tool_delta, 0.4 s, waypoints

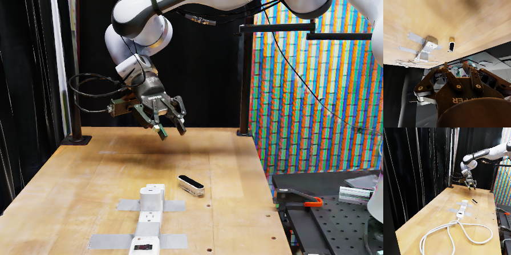R -46 341 913, 47 64 -61, 79 0 61, 52. Camera 468, 0 34 94, 100 0 0

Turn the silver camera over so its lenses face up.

R493500495500504500499
